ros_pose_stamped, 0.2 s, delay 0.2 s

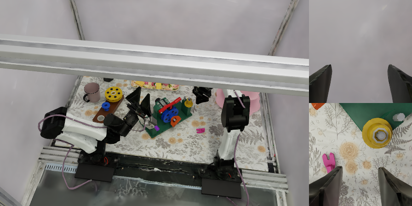R 315 -159 186, -2 60 -80, 100 4 1, 41. L 166 85 365, 68 -54 50, 18 -54 -82, 62. Camera -585 -59 1262, 62 8 -78, 13 -99 0
right_pose: {position: {x: 0.3154, y: -0.1594, z: 0.1864}, orientation: {x: -0.655, y: -0.685, z: -0.223, w: 0.228}}
right_gripper: {position: 0.0407}
left_pose: {position: {x: 0.1657, y: 0.0848, z: 0.3654}, orientation: {x: -0.286, y: 0.411, z: -0.829, w: 0.249}}
left_gripper: {position: 0.0617}

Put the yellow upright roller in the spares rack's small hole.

right_pose: {position: {x: 0.3326, y: -0.1483, z: 0.1939}, orientation: {x: -0.686, y: -0.657, z: -0.225, w: 0.217}}
right_gripper: {position: 0.0418}
left_pose: {position: {x: 0.1635, y: 0.0849, z: 0.3710}, orientation: {x: -0.273, y: 0.407, z: -0.835, w: 0.250}}
left_gripper: {position: 0.0623}
